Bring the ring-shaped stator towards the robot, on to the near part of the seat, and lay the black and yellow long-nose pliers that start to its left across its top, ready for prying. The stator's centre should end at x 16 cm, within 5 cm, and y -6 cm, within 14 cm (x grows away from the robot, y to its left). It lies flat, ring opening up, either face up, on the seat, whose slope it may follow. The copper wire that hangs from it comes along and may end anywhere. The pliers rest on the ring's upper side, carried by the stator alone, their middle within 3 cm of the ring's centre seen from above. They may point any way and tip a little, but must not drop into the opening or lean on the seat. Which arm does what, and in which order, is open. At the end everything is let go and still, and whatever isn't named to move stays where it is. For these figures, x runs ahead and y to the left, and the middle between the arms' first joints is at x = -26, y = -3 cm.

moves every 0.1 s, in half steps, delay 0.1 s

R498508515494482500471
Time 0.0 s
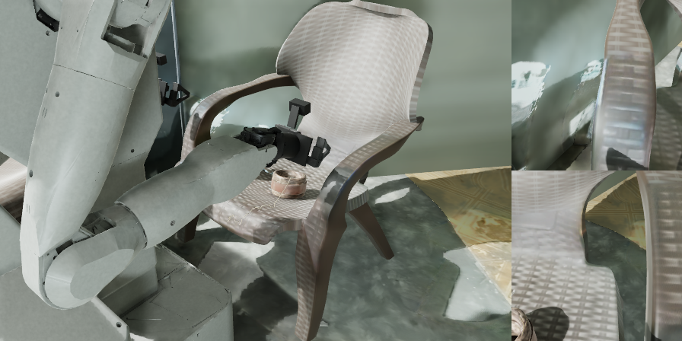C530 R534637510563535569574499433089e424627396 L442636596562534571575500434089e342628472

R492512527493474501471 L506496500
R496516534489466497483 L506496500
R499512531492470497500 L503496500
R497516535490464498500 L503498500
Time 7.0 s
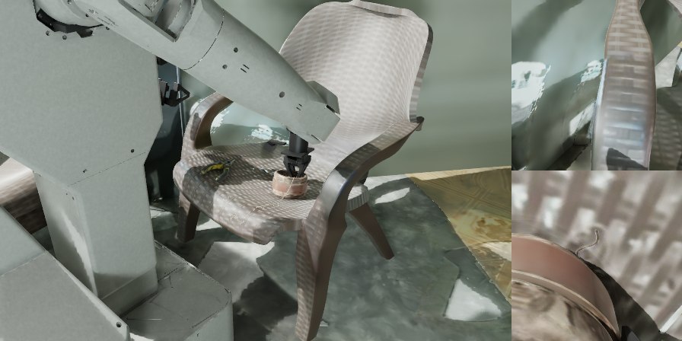C530 R529693558494598479546521586019e522602469 L442636596562534571575500434089e342628472

R501472504
R500444508
R465436494498502510490
R439430480498504518490
R428436471500506521490
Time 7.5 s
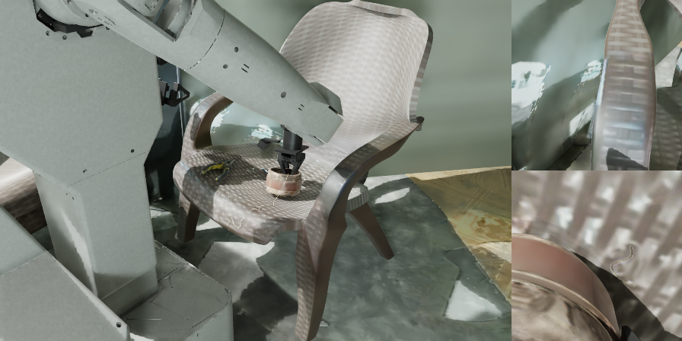C530 R523689556492597477546524586019e523602466 L442636596562534571575500434089e342628472

R414450456499506523490
R414468451498504521490e523494452
R419478452498502518490e520492460
R446480471499502511490
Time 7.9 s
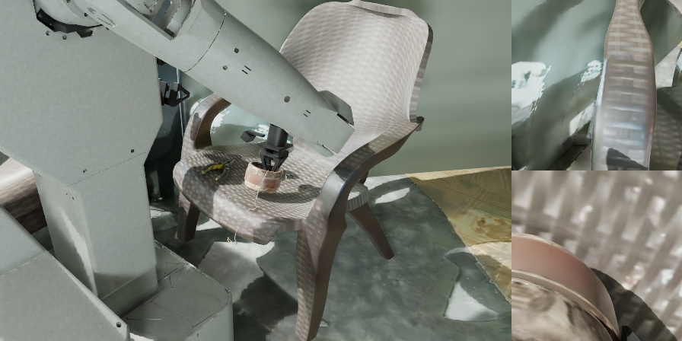C530 R507683547480595477545530584019e526603456 L442636596562534571575500434089e342628472

R468482489
R484484501
R490482504
R494480505
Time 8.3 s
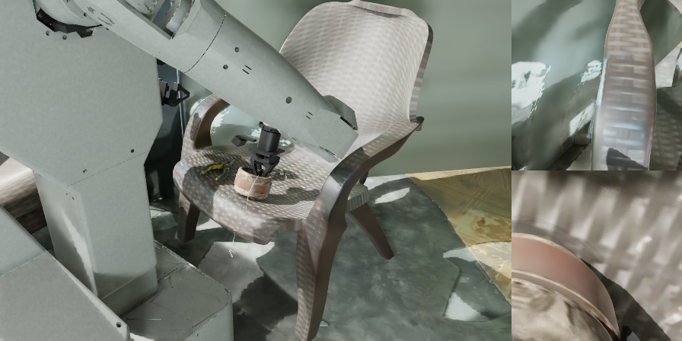C530 R502684543478595477546531583019e527603452 L442636596562534571575500434089e342628472

R495478507
R495482507
R500488506
R500494503
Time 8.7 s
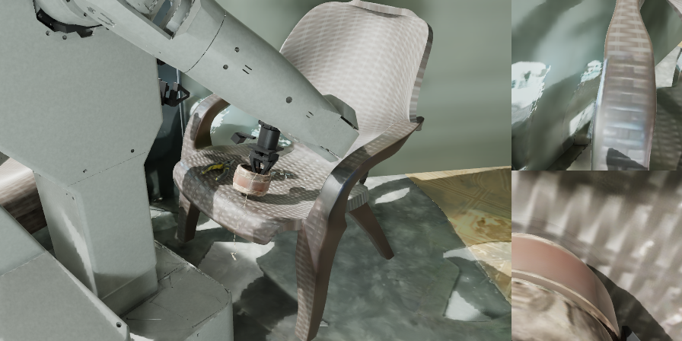C530 R501682544476595477545531584019e527603452 L442636596562534571575500434089e342628472

hold
hold
hold
hold
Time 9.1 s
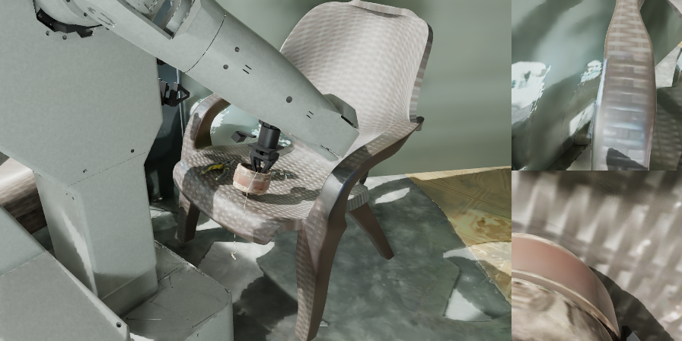C530 R501681544476594477545531583019e528603452 L442636596562534571575500434089e342628472

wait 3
R497512497
R493524493
R492528491
R493528490
R496518493e503496503
R499512496e506494503
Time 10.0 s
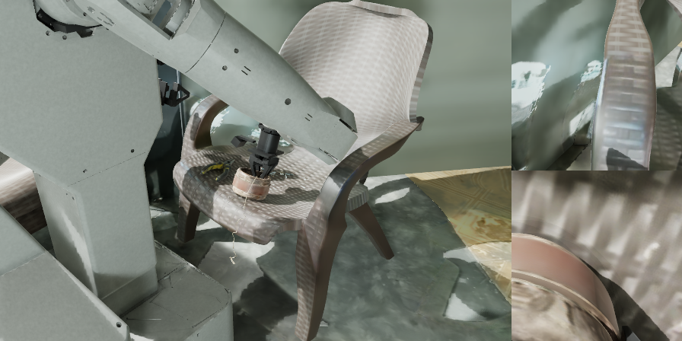C530 R501684543476594477546532583020e527604452 L442636596562534571575500434089e342628472

R503508500
R499512496
R499512496
R500512497
R499512496
R500510497
R500508497
R500504500
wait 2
R501502501501500499533
R501502501501498499533
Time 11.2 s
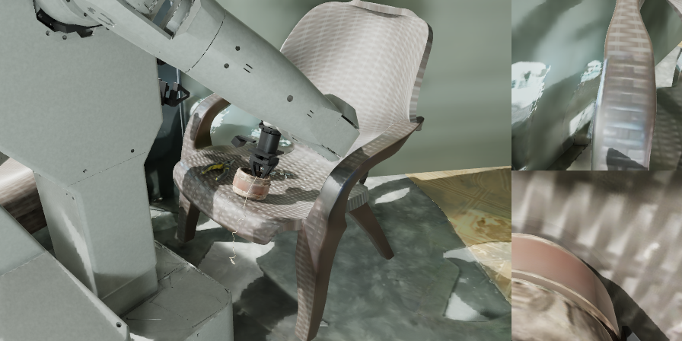C530 R501684543476594477546532583021e528603452 L442636596562534571575500434089e342628472

R500502500499500499528
R501498499499500499508
hold
hold
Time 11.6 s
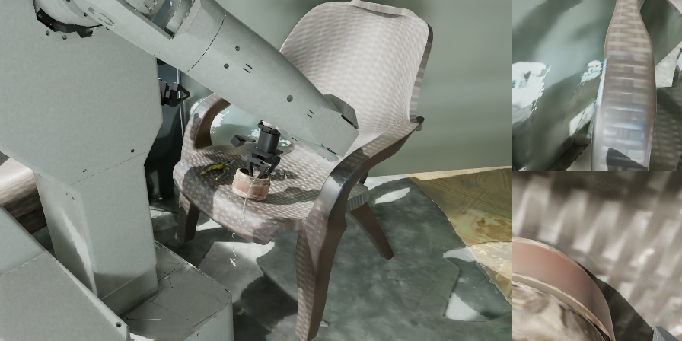C530 R500684544476595478546531583050e528603453 L442636596562534571575500434089e342628472

R503502497
R510470505
R516440512
R523412525
R531400534
R521424535510482502500e537448520
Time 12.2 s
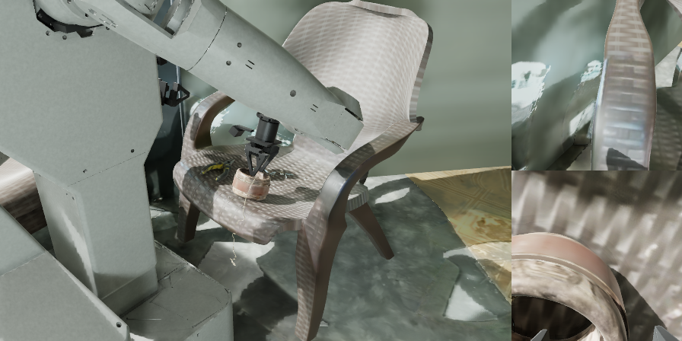C530 R500674545476594476544533584050e530599454 L442636596562534571575500434089e342628472

R501454531518462505500e527456521
R485480528522446507500
R473490527524438508500
R466498525524434508500
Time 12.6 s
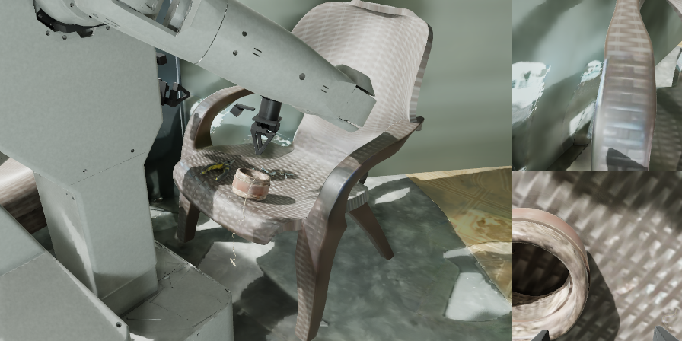C530 R502664553478596482518522596050e535591458 L442636596562534571575500434089e342628472

R466496528525436510500
R462492532526436511500
R464490535527436508500e505482523
R469488534527436508500e505482523
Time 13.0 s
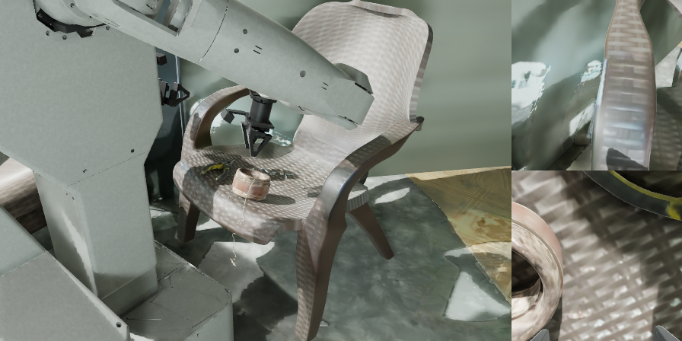C530 R495666556478597488472505596050e535591460 L442636596562534571575500434089e342628472

R470486535527434508500
R467488535527436508500
R467488535527436508500
R467492530524440508500
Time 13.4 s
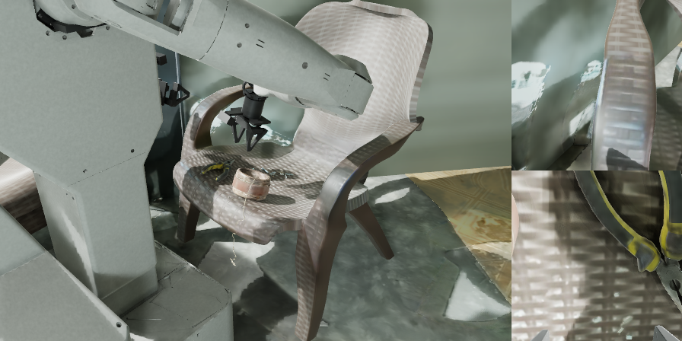C530 R489664563476597496432486572050e535589464 L442636596562534571575500434089e342628472

R469494525521444508500
R479494519514462503500
R490496512507476502500
R495498507504490502500
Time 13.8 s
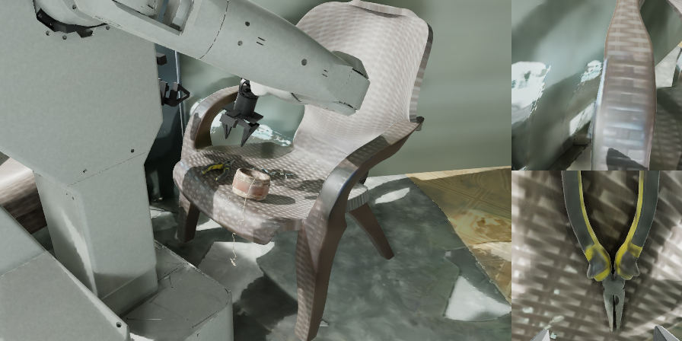C530 R483663567472596500413474542050e535588467 L442636596562534571575500434089e342628472

R498498504
Re504490504
Re504490504
R503496503
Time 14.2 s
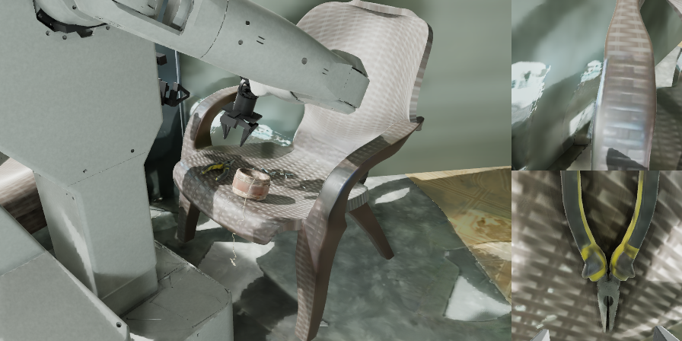C530 R483664567471596500412474539050e535587468 L442636596562534571575500434089e342628472

R503496503
hold
hold
hold
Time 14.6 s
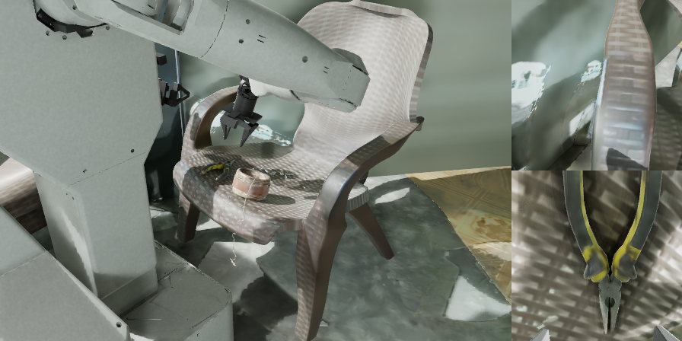C530 R483664567472596500412474539050e535587468 L442636596562534571575500434089e342628472

R490530509501500499525
R476560519503498500525
R464584517503498500514
R448596502
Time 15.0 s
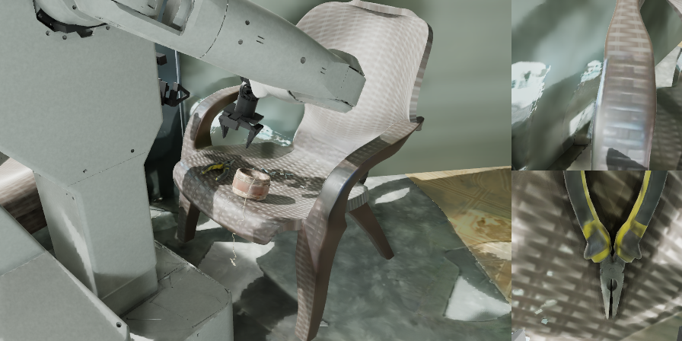C530 R484668572473596504412474539074e532589470 L442636596562534571575500434089e342628472

R455586489
R466566490e473524511
R479542495e484512509
R493526501
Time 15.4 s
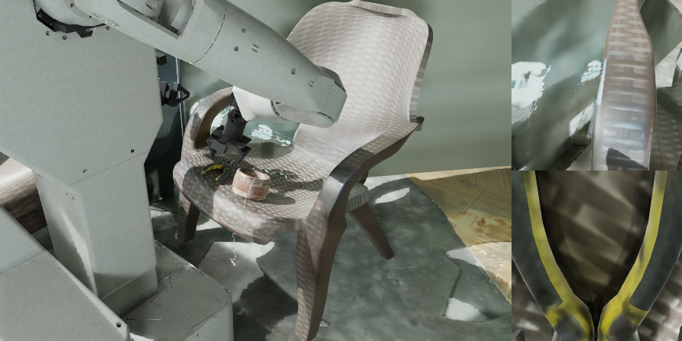C530 R475685569471596501412473538074e525596472 L442636596562534571575500434089e342628472

R495508507
R496502504
R496500501
hold
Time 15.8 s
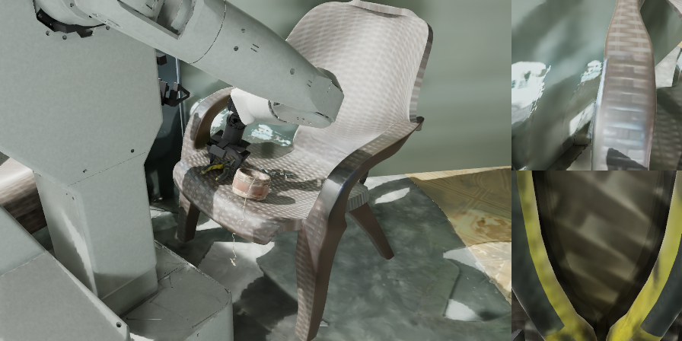C530 R474687570472596501411474538074e524597473 L442636596562534571575500434089e342628472

hold
R499500501500500500460
R500500500500500500460
R500500500500500500460
R499502499500500500460
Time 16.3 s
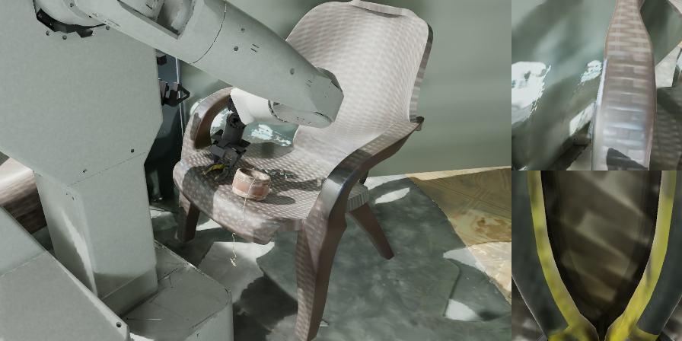C530 R474687570472596501411474538045e524597473 L442636596562534571575500434089e342628472

R499500499500500500460
R499500499500500500460
R510468508
R519436518
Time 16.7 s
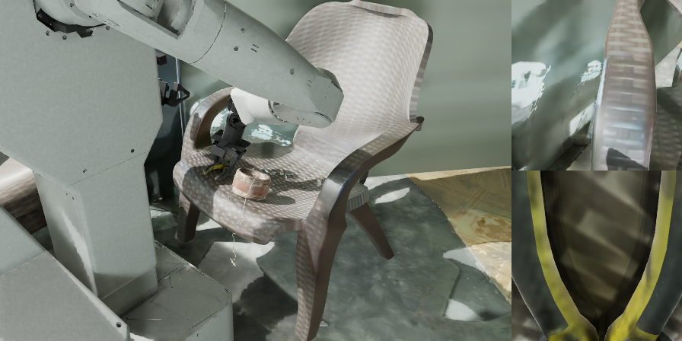C530 R474687570472596501411474538045e525596473 L442636596562534571575500434089e342628472

R536410507497502500490
R558394498496504496490
R583426449485508489490
R586462411476512489490
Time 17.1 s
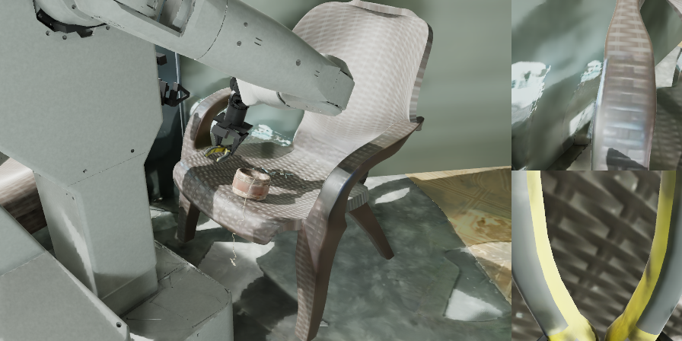C530 R479671569473596497412476540045e530590472 L442636596562534571575500434089e342628472

R579478393472512490490
R572488389472510490490
R557492405480508493490e527494432
R547496421487508495490e517506433
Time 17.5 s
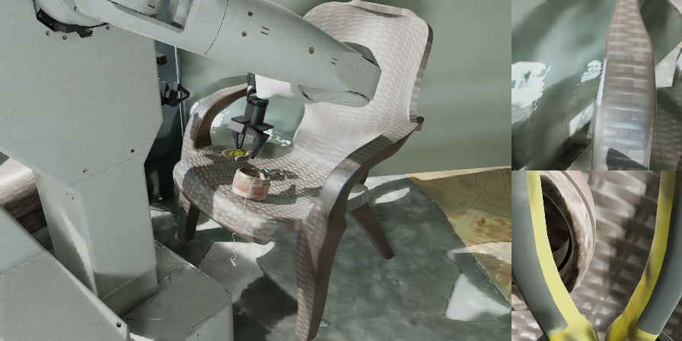C530 R493667550480596481413491549045e540583462 L442636596562534571575500434089e342628472

R531504442493506498490
R515516451
R508510473
R502504490
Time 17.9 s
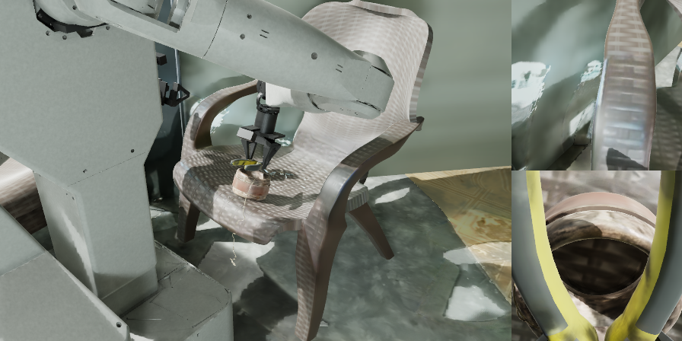C530 R500668538480595477415495553045e542584452 L442636596562534571575500434089e342628472

hold
R499496501
R500496503
R500496503
R500496503
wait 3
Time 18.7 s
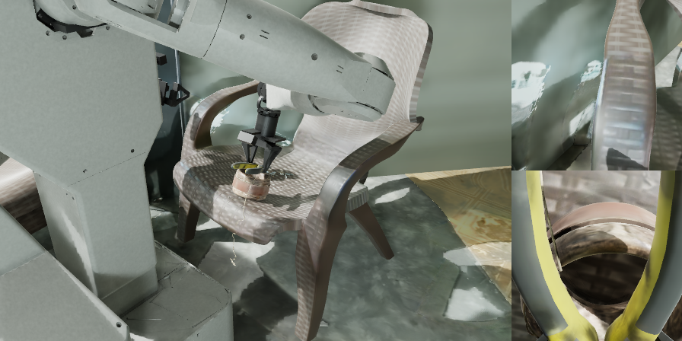C530 R500669537480595477415496553045e542584451 L442636596562534571575500434089e342628472

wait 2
R496506498495520494490
R490512498488538490490
R487516495488534490490
R487518495492522494490e483526499
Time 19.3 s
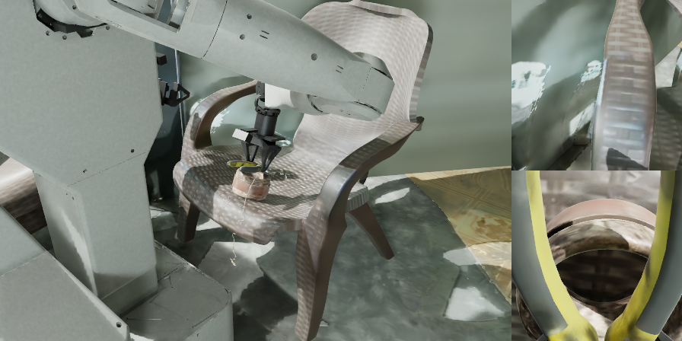C530 R499669538481595476425502566045e542584452 L442636596562534571575500434089e342628472

R492520491494510497490e485526492
R492528485
R495520488
R499512493
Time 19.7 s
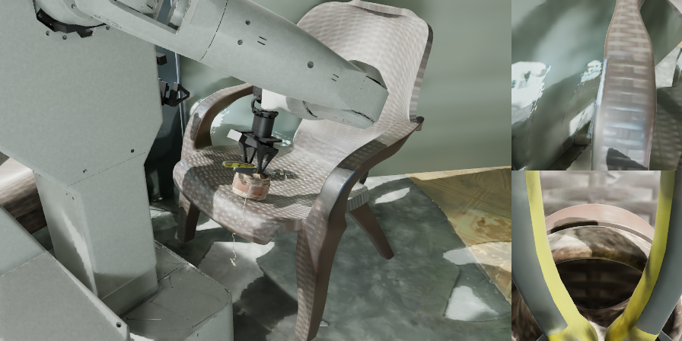C530 R498671538481595476430504571045e540588452 L442636596562534571575500434089e342628472

R500508494
R499508493
R500508494
R500508494
R499506496
R500504497
R500504497
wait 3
R503500500501500499515
R503500500501500499515
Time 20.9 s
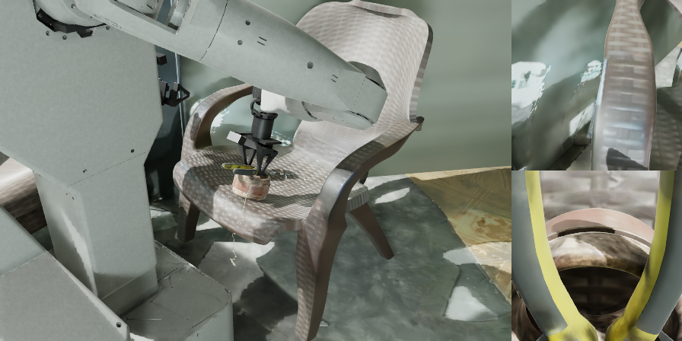C530 R498672537481595475430505571045e539588452 L442636596562534571575500434089e342628472

R503500500500500500514
hold
hold
hold
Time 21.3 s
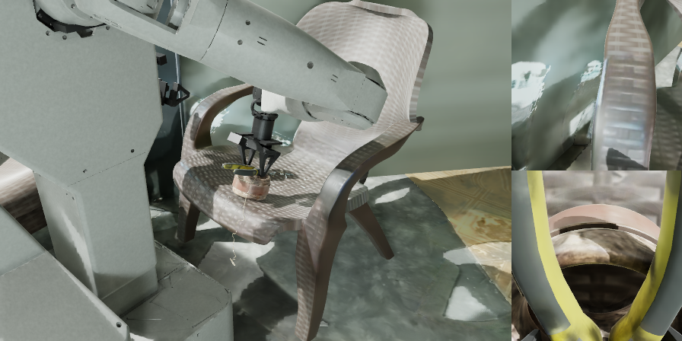C530 R498672537482595475430505571058e539588452 L442636596562534571575500434089e342628472

hold
R505478506
R511456512
R513442515
R516430523
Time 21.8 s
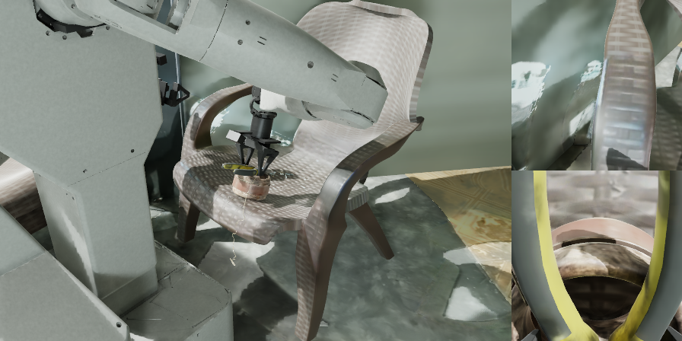C530 R497669537481594473429505570058e540587452 L442636596562534571575500434089e342628472

R519418521
R518414514
R512422510e528446507
R511434512e527444508
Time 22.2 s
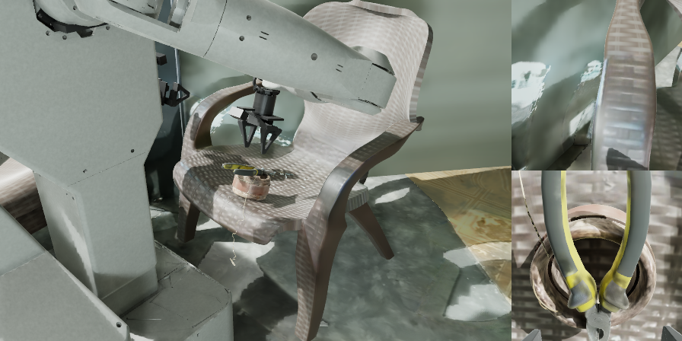C530 R499654540480595474429505570058e543581454 L442636596562534571575500434089e342628472

R512448510
R510464508
R504486499
R502498496e506488500
